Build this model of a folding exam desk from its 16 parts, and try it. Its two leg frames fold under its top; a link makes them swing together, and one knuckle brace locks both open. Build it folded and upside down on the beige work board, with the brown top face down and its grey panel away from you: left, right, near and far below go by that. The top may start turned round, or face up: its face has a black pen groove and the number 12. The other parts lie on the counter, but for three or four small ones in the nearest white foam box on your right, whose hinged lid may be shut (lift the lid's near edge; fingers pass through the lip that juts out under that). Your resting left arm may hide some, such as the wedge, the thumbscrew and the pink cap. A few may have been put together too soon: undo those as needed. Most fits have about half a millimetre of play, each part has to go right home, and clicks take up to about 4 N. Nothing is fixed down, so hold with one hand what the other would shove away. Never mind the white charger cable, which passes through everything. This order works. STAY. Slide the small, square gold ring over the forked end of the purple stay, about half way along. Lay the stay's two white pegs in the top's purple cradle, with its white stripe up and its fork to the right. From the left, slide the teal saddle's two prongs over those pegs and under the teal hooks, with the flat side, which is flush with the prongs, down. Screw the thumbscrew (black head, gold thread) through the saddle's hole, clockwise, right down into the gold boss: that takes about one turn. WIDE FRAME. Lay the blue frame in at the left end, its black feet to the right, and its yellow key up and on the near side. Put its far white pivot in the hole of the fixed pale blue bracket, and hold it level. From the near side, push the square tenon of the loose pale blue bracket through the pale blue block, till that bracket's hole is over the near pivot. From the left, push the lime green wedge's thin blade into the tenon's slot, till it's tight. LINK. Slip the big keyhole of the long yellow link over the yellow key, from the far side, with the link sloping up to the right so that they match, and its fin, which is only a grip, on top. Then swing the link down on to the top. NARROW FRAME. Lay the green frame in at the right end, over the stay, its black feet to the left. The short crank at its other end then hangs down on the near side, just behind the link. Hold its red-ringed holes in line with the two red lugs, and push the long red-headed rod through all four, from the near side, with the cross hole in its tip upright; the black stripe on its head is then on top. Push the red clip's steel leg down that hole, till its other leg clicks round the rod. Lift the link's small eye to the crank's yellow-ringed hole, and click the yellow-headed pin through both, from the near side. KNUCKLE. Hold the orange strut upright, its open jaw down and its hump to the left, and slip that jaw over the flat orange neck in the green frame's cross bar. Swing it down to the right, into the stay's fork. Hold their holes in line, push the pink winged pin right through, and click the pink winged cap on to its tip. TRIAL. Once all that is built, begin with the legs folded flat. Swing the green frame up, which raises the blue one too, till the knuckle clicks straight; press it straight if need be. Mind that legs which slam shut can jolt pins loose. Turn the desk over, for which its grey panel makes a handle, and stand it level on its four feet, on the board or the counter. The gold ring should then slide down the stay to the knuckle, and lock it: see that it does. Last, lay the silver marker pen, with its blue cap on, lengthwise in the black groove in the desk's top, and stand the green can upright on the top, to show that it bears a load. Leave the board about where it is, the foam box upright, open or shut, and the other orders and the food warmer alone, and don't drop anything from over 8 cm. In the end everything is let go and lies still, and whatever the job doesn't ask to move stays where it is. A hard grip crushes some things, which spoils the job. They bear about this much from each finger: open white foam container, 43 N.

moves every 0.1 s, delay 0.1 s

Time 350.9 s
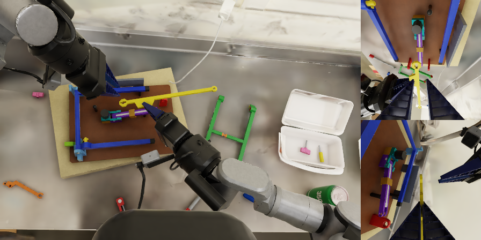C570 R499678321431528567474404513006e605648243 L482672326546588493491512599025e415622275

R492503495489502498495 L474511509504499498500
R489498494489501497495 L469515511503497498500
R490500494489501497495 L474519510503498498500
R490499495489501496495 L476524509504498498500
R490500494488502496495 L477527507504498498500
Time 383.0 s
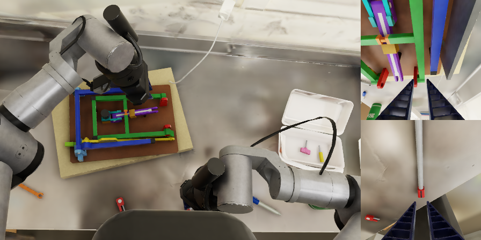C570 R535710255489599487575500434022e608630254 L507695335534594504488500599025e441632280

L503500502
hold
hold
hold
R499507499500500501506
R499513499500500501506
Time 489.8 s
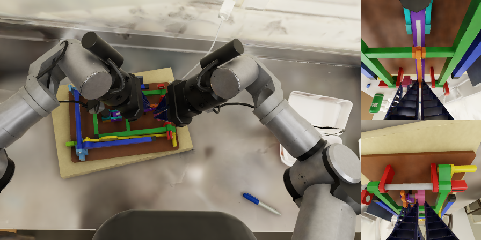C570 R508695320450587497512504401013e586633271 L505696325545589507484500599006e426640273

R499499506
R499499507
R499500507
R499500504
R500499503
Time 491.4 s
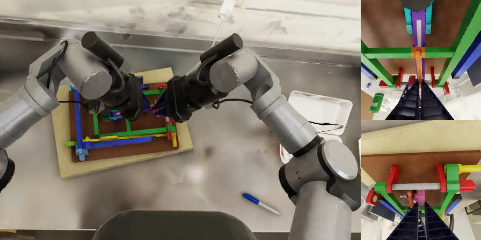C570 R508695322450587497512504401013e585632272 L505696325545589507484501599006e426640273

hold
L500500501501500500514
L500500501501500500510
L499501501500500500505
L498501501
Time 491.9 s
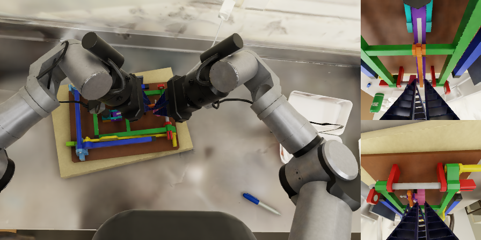C570 R508695322450586497512504401012e585632272 L505696325545589507484500599016e424639273

L491487500501500501500
L484474498
L474476503505508502500
L468487505507515505500
L464493507507515506500
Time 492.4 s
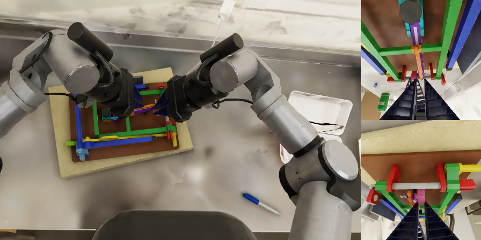C570 R508695322450587497512504401012e585632272 L494689325542591507499493600016e419635273

L465493507508515506500
L464493506508515506500
L465493506507516505500
L465493507506516505500
L465493507506515506500
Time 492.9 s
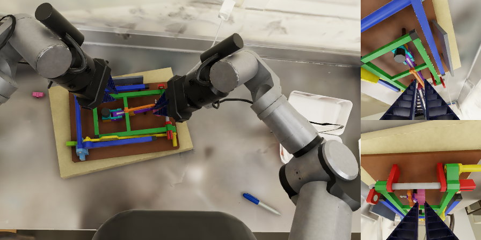C570 R508695322450587497512504401012e585632272 L476686329535593507531481593016e413630272

L465493506506515506500
L465493506506515506500
L464493506506516506500
L465493506506516506500
L465496506505516506500
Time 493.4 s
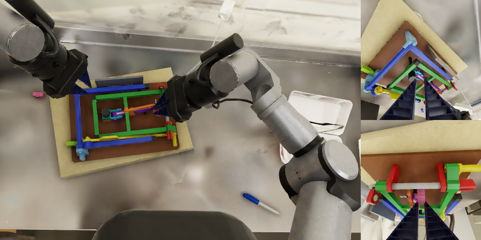C570 R508695322450587497512504401012e585632272 L460683331528596509558476578016e410625271

L464499506505516506500
L464504506504516506500
L465508505504516506500
L467513505504516506500
L467517505503516506500
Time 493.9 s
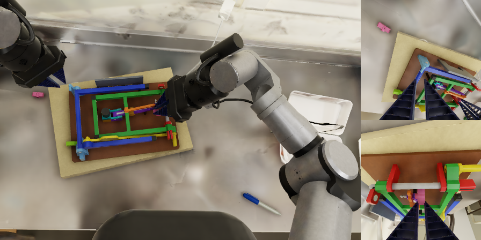C570 R508695322450587497512504401012e585632272 L444685335521597510582477553016e407623270

L470522503502516506500
L474524503503516506500e499501499
L476526502503516506500e500503499
L474527502502516507500
L485517501501509504500
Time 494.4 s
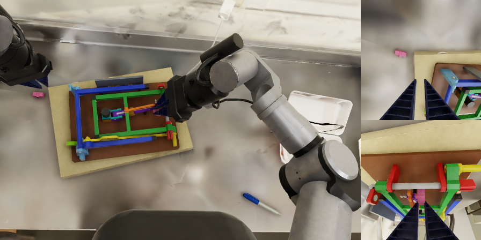C570 R508695322450587497512504401012e585632272 L430698337512599510596486523016e408624270

L489515501501508503500
L486515503501511503500
L485518500500510504500
L491510501501505502500
L494508501501504502500
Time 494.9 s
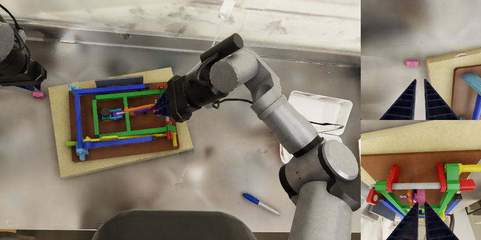C570 R508695322450587497512504401012e585632272 L425705338509599510599490508016e409627271

L492508501500505502500
L492509500500505502500
L493507501501504502500
L495506500500504501500
L495506500500504501500
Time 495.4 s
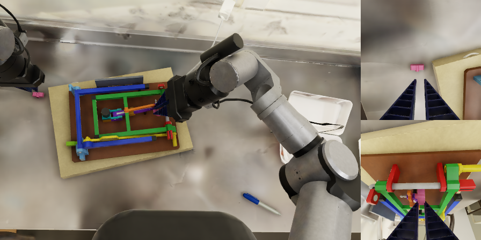C570 R508695322450587497512504401012e585632272 L422708338507599510600493499016e410628271

L495506501500503501500
L494506501500503502500
L496503501
hold
hold
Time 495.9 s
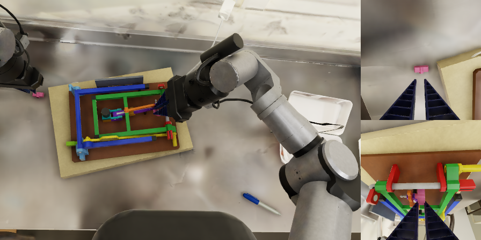C570 R508695322450587497512504401012e585632272 L420710339506599510600495496016e411628271

hold
hold
L500500500501500500529
L500500500500500500529
L499500499500500500518
hold
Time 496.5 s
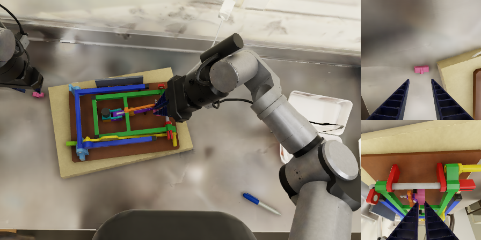C570 R508695322450587497512504401012e585632272 L420710339506599510600495495045e411628271

hold
hold
hold
L501507501500498500500
L502513502500497500500
L503514500499497500500
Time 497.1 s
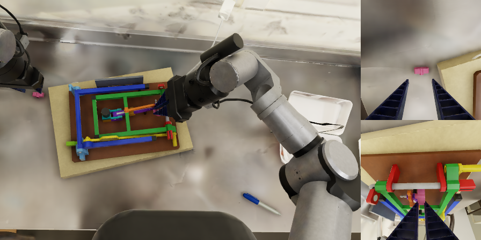C570 R508695322450587497512504401012e585632272 L421713339506599510600494498045e412629271

L501510499
L501508500
L501508500
L501508500
L500508500
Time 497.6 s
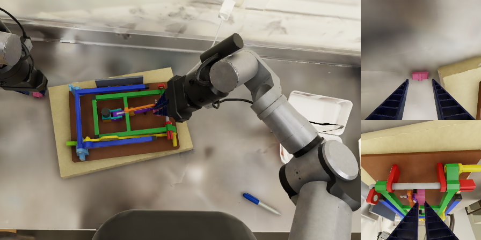C570 R508695322450587497512504401012e585632272 L421717340506599510600494499045e414631272

L501506500
L501505500
L501504500
L501503500
L501502500
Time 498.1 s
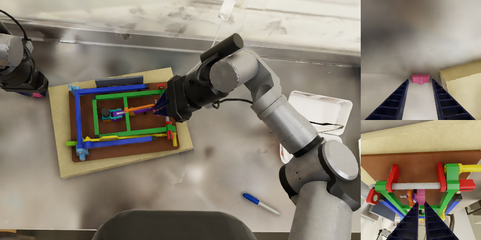C570 R508695322450587497512504401012e585632272 L421719340505599510600495500045e416632273

L502501500
L502501500
hold
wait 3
L502500500500500499460
L501500500500499499460
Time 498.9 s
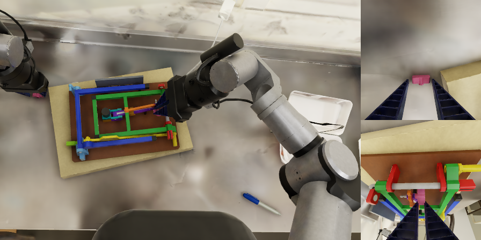C570 R508695322450587497512504401012e585632272 L422719340506599510600494499032e416632273

L498500500501499500468
L498499500501499501469
L498499500500500500469
L499500500500500500469
hold
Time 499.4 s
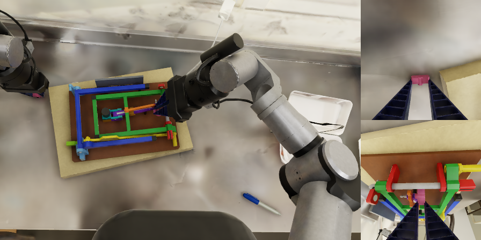C570 R508695322450587497512504401012e585632272 L421719340506599510600494500031e415632272

hold
hold
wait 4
L499486500
L499472500
L510462502500500497490
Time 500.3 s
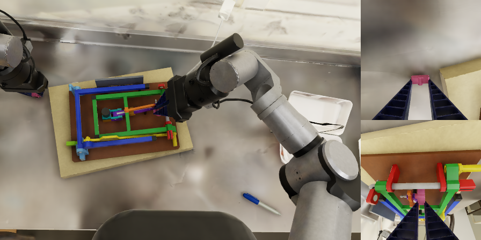C570 R508695322450587497512504401012e585632272 L421712339506599510600494501031e413630272

L522460501501500494490
L532459501502499492490
L537459501502499491490
L542460501501499490490
L541462500501499490490
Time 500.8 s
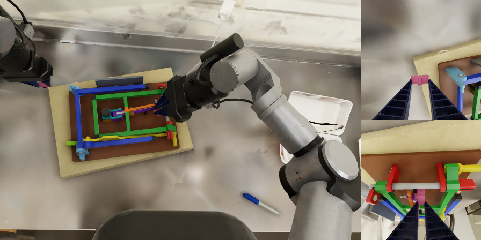C570 R508695322450587497512504401012e585632272 L438692338521597511598479504031e409624271

L539472500501499492490
L536481500501499493490
L535485499501500493490
L537491500501500493490
L538496500501500493490
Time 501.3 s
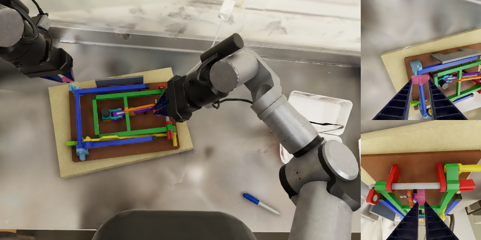C570 R508695322450587497512504401012e585632272 L456684338532594513594467506031e410624272

L539498499501500493490
L538501499500499493490
L539504498500499493490
L538505498500499493490
L537505498500500493490
